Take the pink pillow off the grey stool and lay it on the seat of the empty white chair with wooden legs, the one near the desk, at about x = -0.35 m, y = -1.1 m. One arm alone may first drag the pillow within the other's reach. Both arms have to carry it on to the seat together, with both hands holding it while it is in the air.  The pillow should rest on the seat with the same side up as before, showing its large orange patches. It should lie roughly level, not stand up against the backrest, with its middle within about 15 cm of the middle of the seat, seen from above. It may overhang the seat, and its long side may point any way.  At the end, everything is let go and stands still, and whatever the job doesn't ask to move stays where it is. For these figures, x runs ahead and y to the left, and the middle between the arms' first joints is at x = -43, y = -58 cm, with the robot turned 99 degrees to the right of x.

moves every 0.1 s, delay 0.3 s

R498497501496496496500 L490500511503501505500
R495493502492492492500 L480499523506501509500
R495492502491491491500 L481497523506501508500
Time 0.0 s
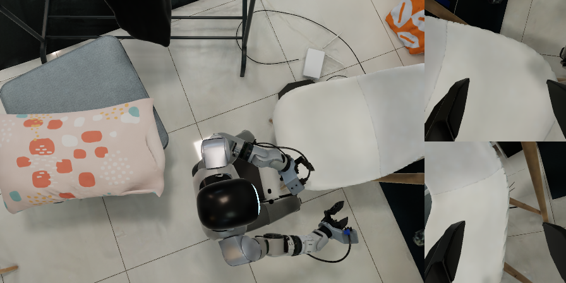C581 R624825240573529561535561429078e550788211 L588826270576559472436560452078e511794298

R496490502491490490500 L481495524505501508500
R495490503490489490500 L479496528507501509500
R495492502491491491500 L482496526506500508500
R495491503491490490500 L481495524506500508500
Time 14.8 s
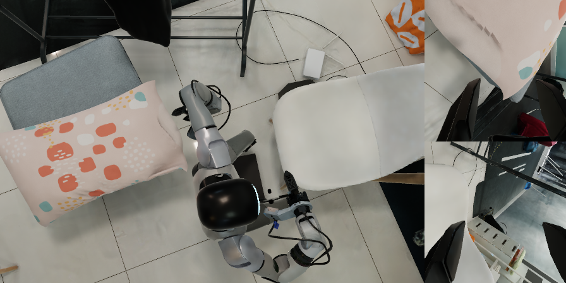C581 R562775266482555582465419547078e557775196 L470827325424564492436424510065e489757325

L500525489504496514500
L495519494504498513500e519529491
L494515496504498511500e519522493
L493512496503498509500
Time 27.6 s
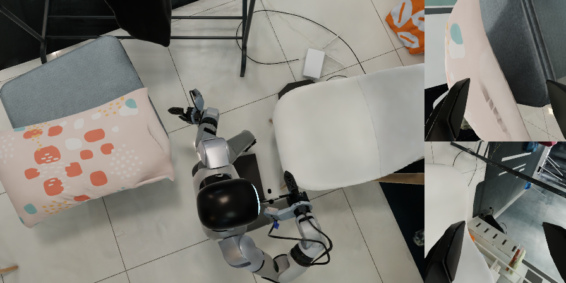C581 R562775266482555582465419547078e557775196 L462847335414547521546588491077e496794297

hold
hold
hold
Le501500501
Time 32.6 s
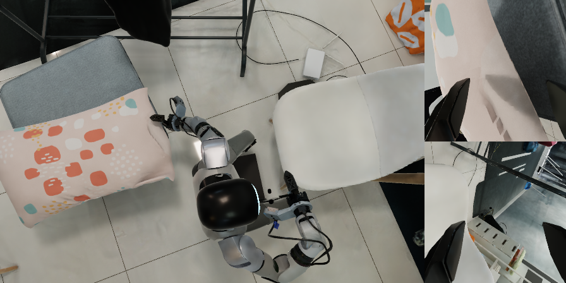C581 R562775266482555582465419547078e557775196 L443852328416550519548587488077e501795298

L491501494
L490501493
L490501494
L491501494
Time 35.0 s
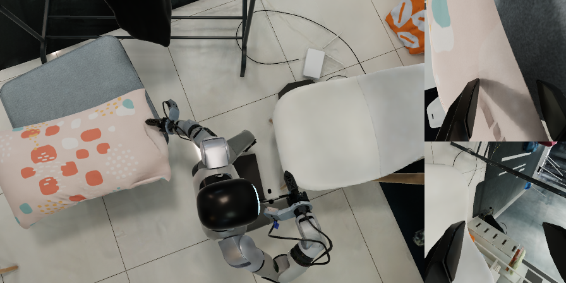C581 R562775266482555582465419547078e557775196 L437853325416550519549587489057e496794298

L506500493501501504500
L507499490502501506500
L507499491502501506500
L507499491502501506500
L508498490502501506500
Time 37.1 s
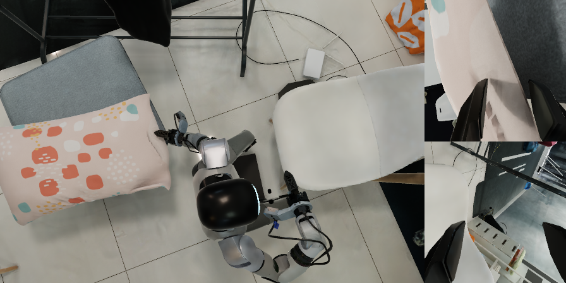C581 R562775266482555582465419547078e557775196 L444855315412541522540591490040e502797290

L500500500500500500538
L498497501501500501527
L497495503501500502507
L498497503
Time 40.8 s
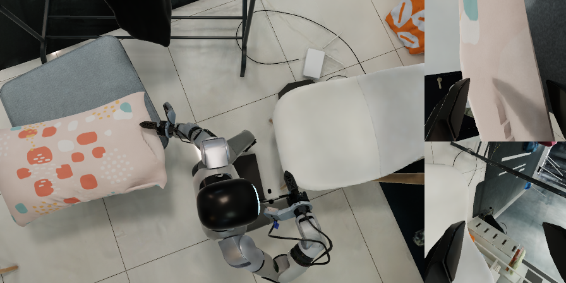C581 R562775266482555582465419547078e557775196 L433845320405529515528596496064e496794297

L501501500500500499460
L501501500499500499460
L501501500500501499460
L502502500
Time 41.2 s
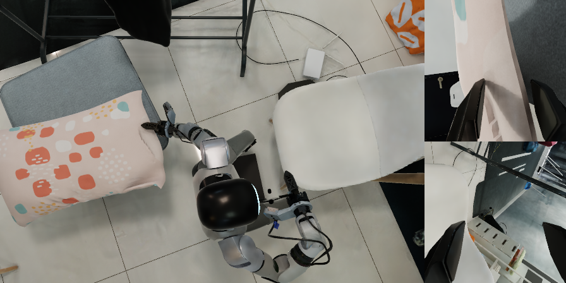C581 R562775266482555582465419547078e557775196 L433844320405528515527596496044e496795297

L502502501
L502502501
L502502501
L501502501
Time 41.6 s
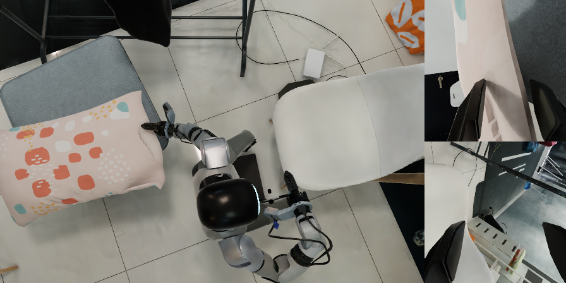C581 R562775266482555582465419547078e557775196 L432844320405528514528596496044e496795296

L501501501
hold
hold
hold
hold
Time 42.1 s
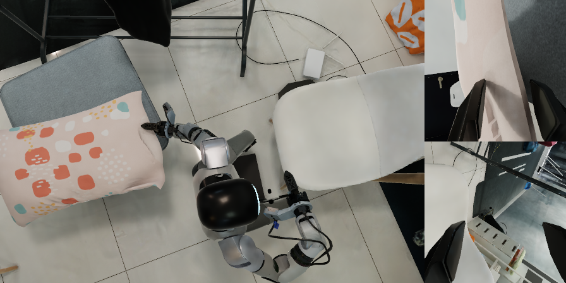C581 R562775266482555582465419547078e557775196 L432844320405528515528596496043e496795296

L504500502
L508498504500499499490
L510497506
L509495507
L508496507501499499490
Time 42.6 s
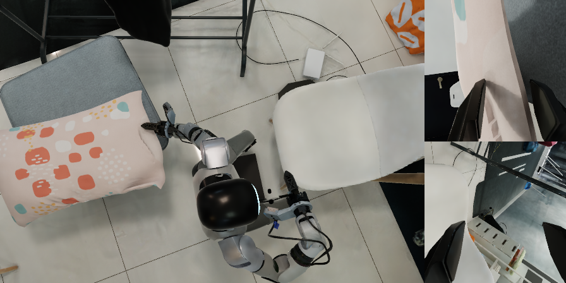C581 R562775266482555582465419547078e557775196 L434844320405528515528596496043e497795296

L509495507
L510496507501499498490
L509495508
L509495509
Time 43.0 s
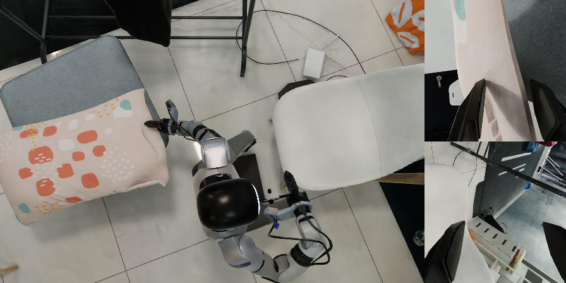C581 R562775266482555582465419547078e557775196 L437843322405530513529595497043e501795296

L510495509501500499490
L510495510
L510494510501499499490e505500500
L510495510
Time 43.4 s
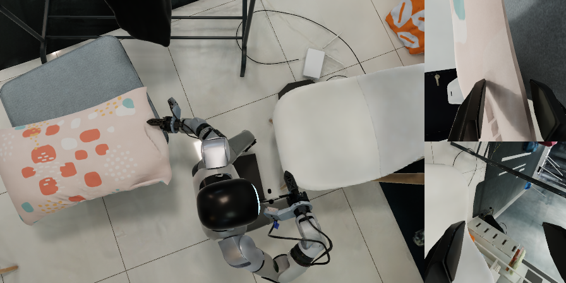C581 R562775266482555582465419547078e557775196 L440842324406531512531595497043e504795297

L510495510502499499490
L507496507
L507496507
L507496508
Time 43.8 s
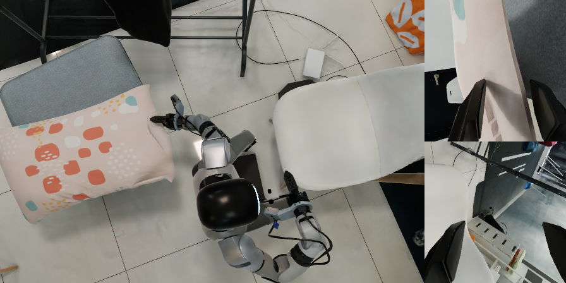C581 R562775266482555582465419547078e557775196 L443841326406532511532595497043e506795297

L508496508502500499490
L506496507
L503497506
L502498504
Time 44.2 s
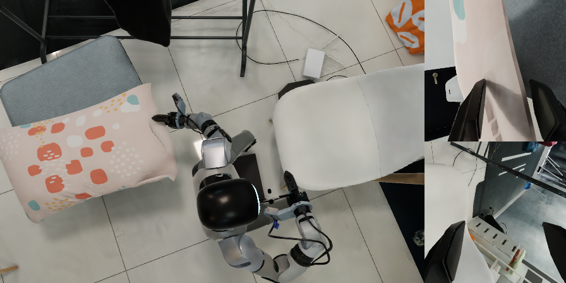C581 R562775266482555582465419547078e557775196 L445840327406533510533594498043e507795297

L502499504
L502498504
L502499504
L502499504
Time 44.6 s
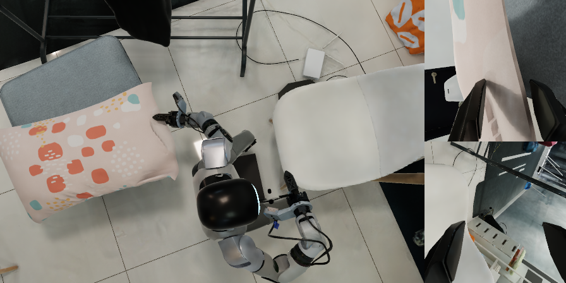C581 R562775266482555582465419547078e557775196 L445839327406533510533594499043e508795297

L501499503
L501499503
hold
hold
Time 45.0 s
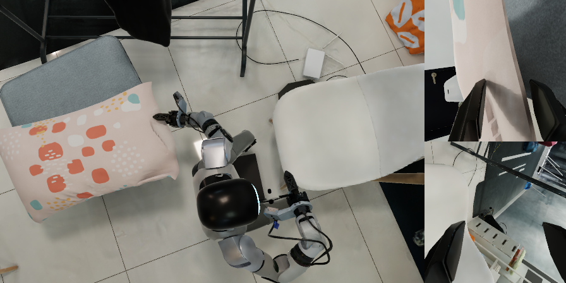C581 R562775266482555582465419547078e557775196 L445839328406533511533594499043e508795297

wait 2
L504498503
L509496506500499499490
L511494508
L511493508500498498490
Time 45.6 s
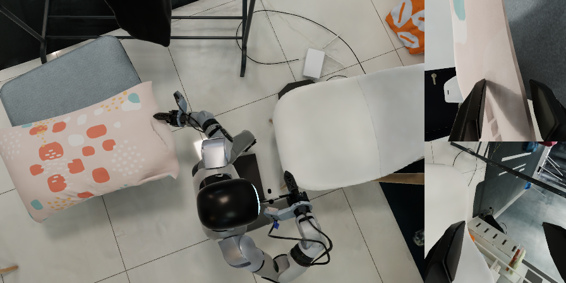C581 R562775266482555582465419547078e557775196 L446839329406533511533594499043e509794298

L511493508
L512493508
L512493508499499499490
L512492510500499499490
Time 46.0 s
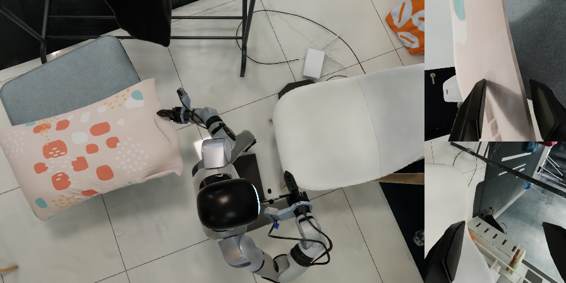C581 R562775266482555582465419547078e557775196 L450837332407535510535594500043e512794300

L511491510
L511491510501499499490
L512491509
L512490509500498500490
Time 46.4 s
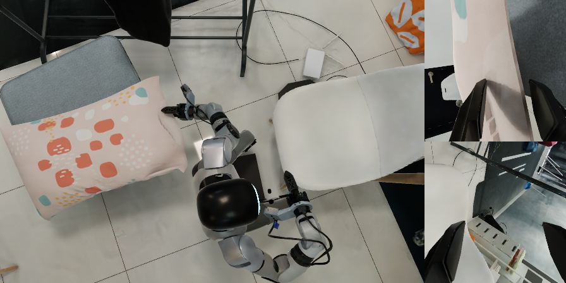C581 R562775266482555582465419547078e557775196 L455836335408537509538593500041e514792302

L512490508500499500490
L512490508
L512490507499501500490
L512490507
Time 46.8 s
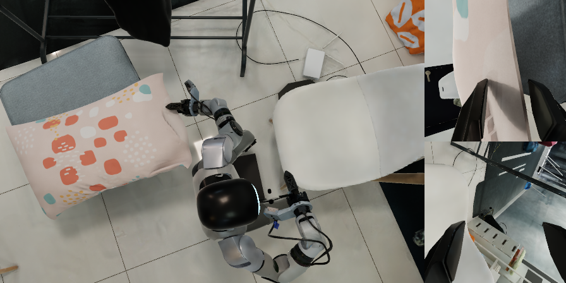C581 R562775266482555582465419547078e557775196 L459833338408539507539592502039e517790304

L512489507499501499490
L513490508
L513489507500500499490
L514490507
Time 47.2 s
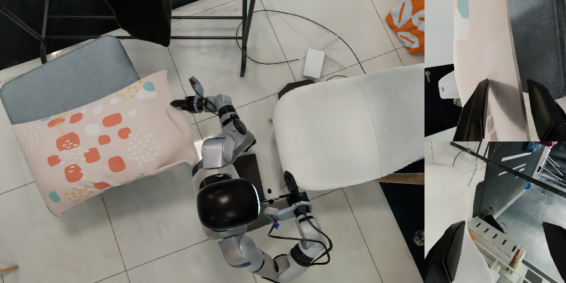C581 R562775266482555582465419547078e557775196 L464831340409541508541591500037e520789305

L509492505
L508493505500501500490
L508493505
L509492506500501500490
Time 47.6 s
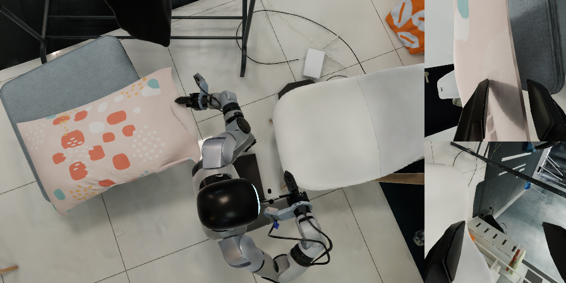C581 R562775266482555582465419547078e557775196 L468829342410543508543590501037e523787306

L506494504
L506494504
L507494504499501500490
L508493505
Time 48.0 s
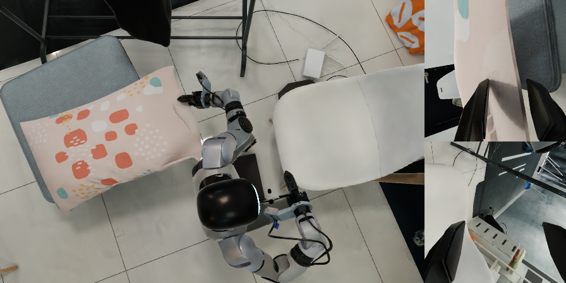C581 R562775266482555582465419547078e557775196 L471828343410543508543590500036e524786306

L508494505
L506496504
L504497503
L502497502
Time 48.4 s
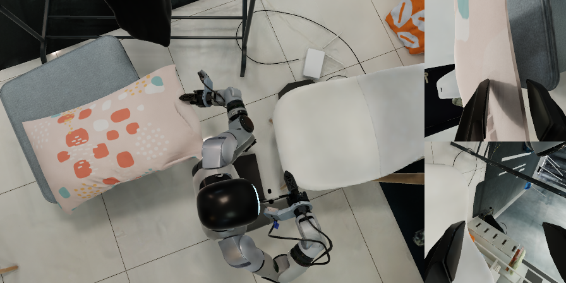C581 R562775266482555582465419547078e557775196 L472826344410544508544590500036e525785307

L502497502
L502497502
L501497502
L500498501
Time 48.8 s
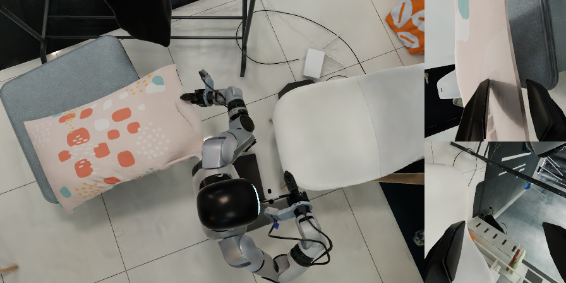C581 R562775266482555582465419547078e557775196 L473826344411544508544590499035e525785307

hold
hold
hold
hold
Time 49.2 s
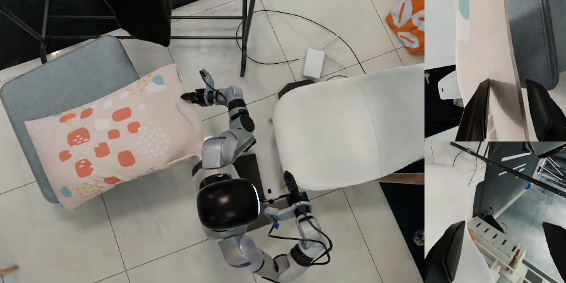C581 R562775266482555582465419547078e557775196 L473826344410543508544590499035e525785307

L495504497
L489507494
L483510491501499501490
L481512488500498502490
L481514487
L481515486500498501490
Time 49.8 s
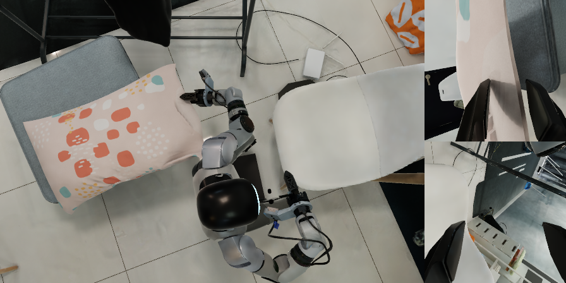C581 R562775266482555582465419547078e557775196 L471827344410542510542591499034e524786306

L481516485500499501490
L481516485500499501490
L481516485500498501490
L481516485500498501490
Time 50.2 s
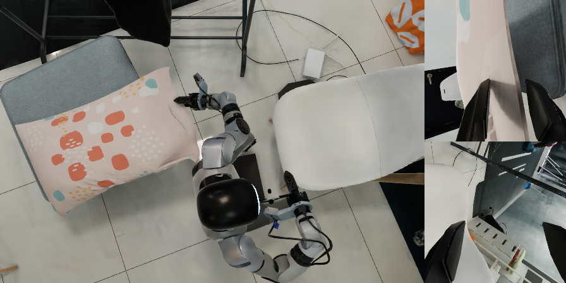C581 R562775266482555582465419547078e557775196 L465830341408539510539592500034e521788305

L482518483500498501490
L482519481500498501490
L484520479
L486521478500498500490
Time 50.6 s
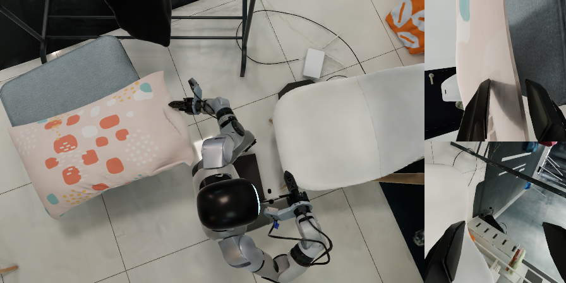C581 R562775266482555582465419547078e557775196 L459834338407536511536593501034e517791303

L490522476
L492522475500498499490
L493522474501498498490
L493522474501498498490
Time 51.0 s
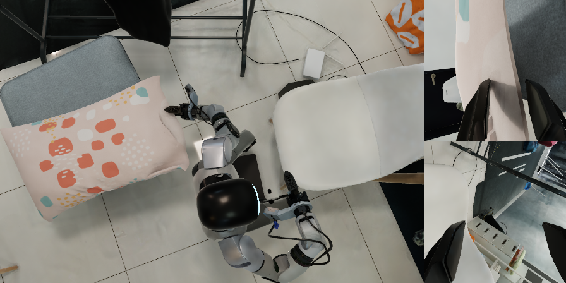C581 R562775266482555582465419547078e557775196 L455839334406533513533594502034e513793301

L493521474501498498490
L494520474501498498490
L496520474501498497490
L496518474501498497490
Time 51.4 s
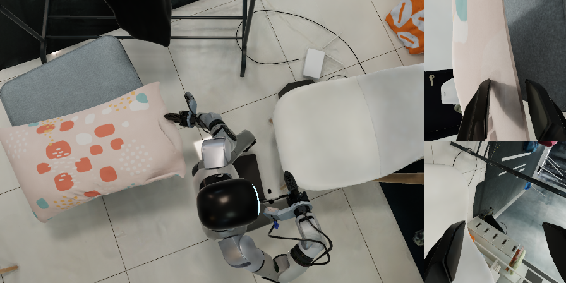C581 R562775266482555582465419547078e557775196 L454844329406532516532595503034e511794297

L495514479501497497490
L496512479501496496490
L496511480501496496490
L495511479500496496490
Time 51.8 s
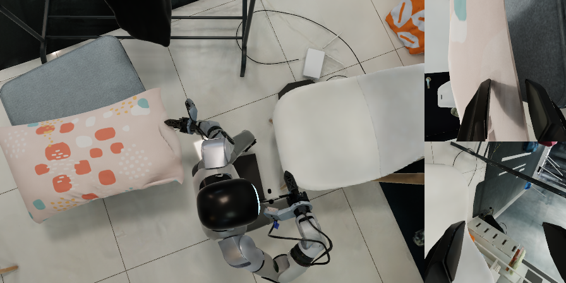C581 R562775266482555582465419547078e557775196 L455848324407532519533594504033e509796295

L495509482500496497490
L495509482500496497490
L495510481500496496490
L495511479499496496490
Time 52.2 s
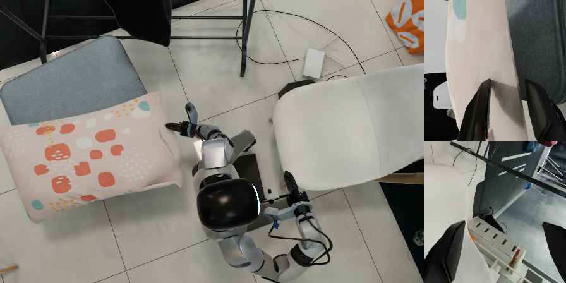C581 R562775266482555582465419547078e557775196 L455850322408533521535594505033e509796292

L495511479499495496490
L494509482499495497490
L494508483499495497490
L495507484498495497490
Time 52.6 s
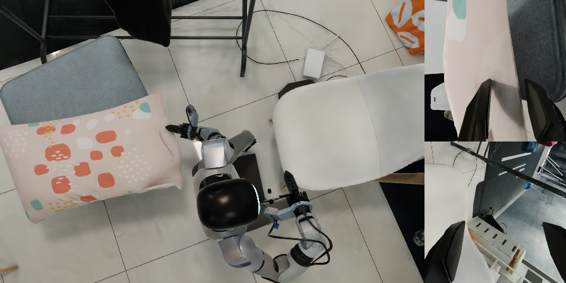C581 R562775266482555582465419547078e557775196 L456851320408534522536593506032e509796291

L494506484498495497490
L494506485498495497490
L494506485498495497490
L496506487498496498490
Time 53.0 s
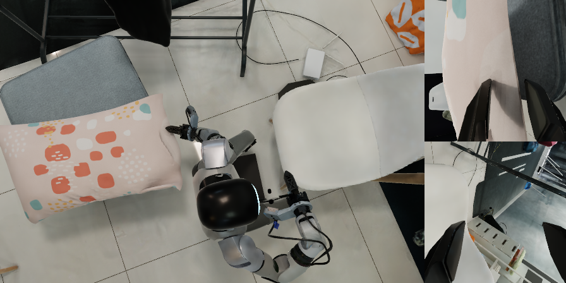C581 R562775266482555582465419547078e557775196 L455852320409534522536593506032e509796291

L497504491499497498490
L499503495
L500501498
hold
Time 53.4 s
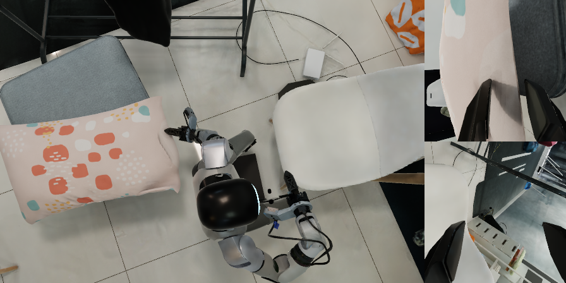C581 R562775266482555582465419547078e557775196 L454853317409536519538592507032e508797290

hold
hold
hold
L500500500500500500540
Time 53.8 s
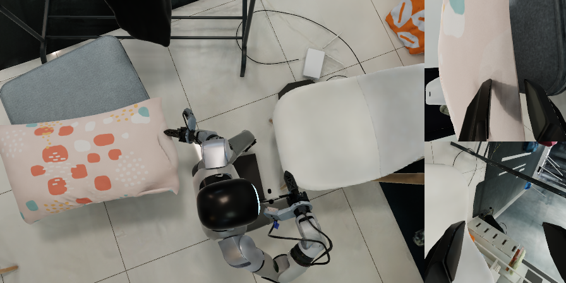C581 R562775266482555582465419547078e557775196 L454853316409536518538592507032e508797290

L500500500500500501540
L499498501500501502540
L499496504501501502520
L498496505501501502506
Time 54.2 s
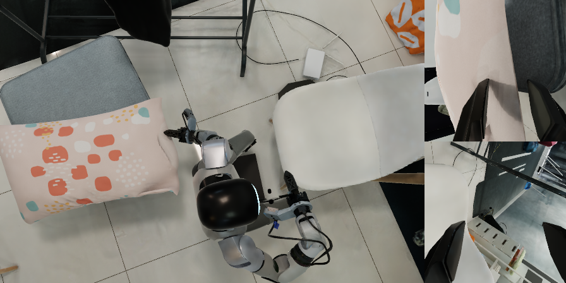C581 R562775266482555582465419547078e557775196 L454854315409539516540591506058e508797290

L499497503
hold
hold
L495499501503499500500
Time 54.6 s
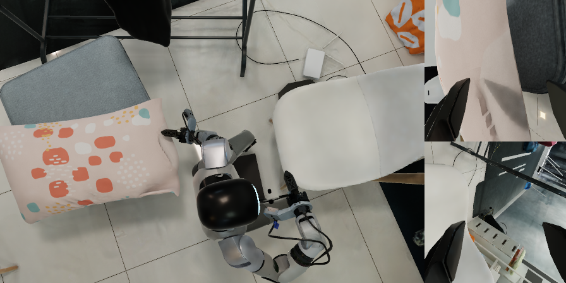C581 R562775266482555582465419547078e557775196 L454854315409538517539592507077e508797290

L491498501505496499500
L492499500504496499500
L492500499504495499500
L491500499505496499500
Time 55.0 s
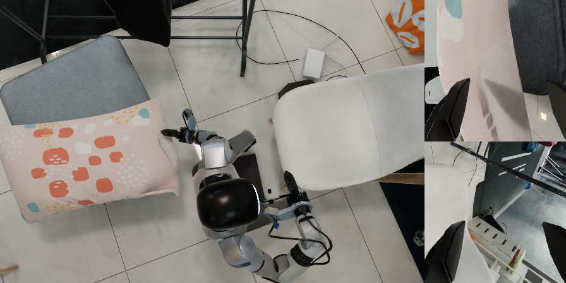C581 R562775266482555582465419547078e557775196 L453853316408536518538592509077e507797291

L491500499505496499500
L492500498505496499500
L491500498504495499500
L491499498505495499500
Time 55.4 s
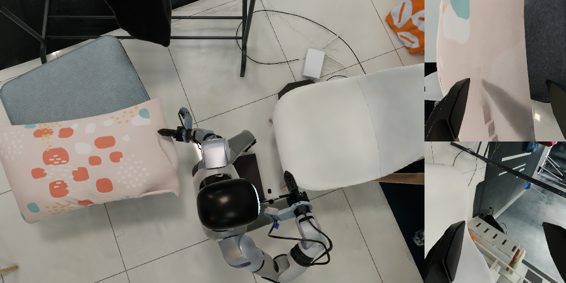C581 R562775266482555582465419547078e557775196 L450853317408536516538591515077e505796292

L493499498504496499500
L496500498502497499500
L497500499
L497500499
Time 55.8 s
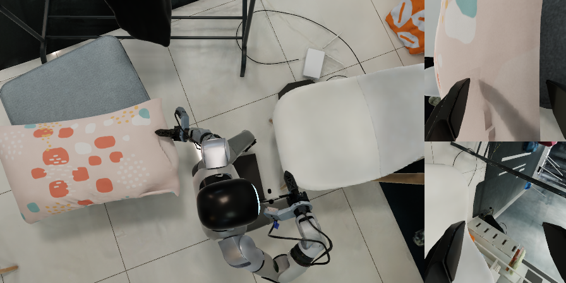C581 R562775266482555582465419547078e557775196 L448853316408536514538590521077e504796292

L498500498
L499500498
hold
hold
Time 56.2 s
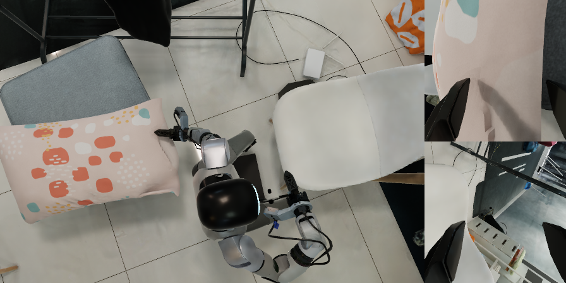C581 R562775266482555582465419547078e557775196 L447853316408537513539590522077e504796293

hold
hold
L500500500500500500460
L500500500500500500460
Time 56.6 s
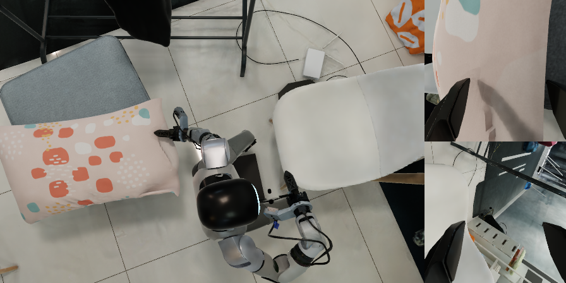C581 R562775266482555582465419547078e557775196 L447852316408536512538590522077e504796293

L499499500500500500460
L500502501501501498460
L501502501501501499460
L502502501500501499460
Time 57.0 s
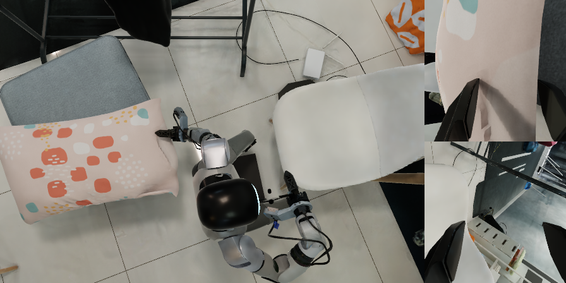C581 R562775266482555582465419547078e557775196 L447852316407535512537590522056e504796293

L502502502500501499460
L501501502
L501501502
L501501502
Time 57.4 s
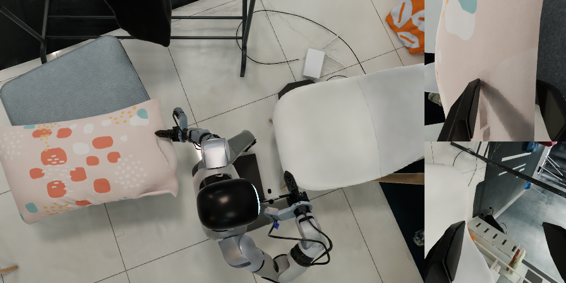C581 R562775266482555582465419547078e557775196 L446852316407535512537590522054e503796292

L501501501
hold
L501499506500499499490
L502496511500498498490
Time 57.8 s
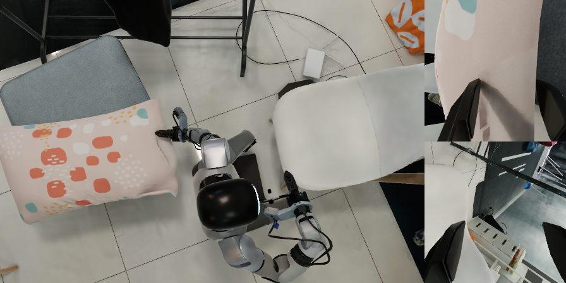C581 R562775266482555582465419547078e557775196 L446852316407535512537590522054e504796293

L502494514500497498490
L503494514499497498490
L503494514499497498490
L504493514499497497490
L506492514500498497490
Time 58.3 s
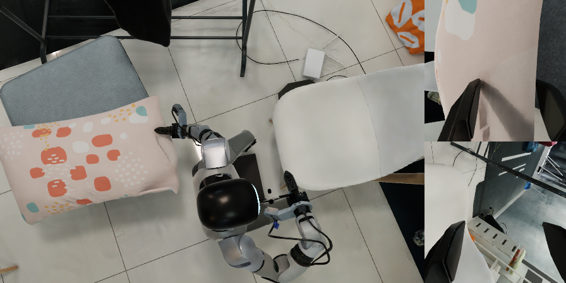C581 R562775266482555582465419547078e557775196 L446850320408537509538590523054e504796295

L507492513500498497490
L508491513500498497490
L508491514499498497490
L509490514499499497490e506498504
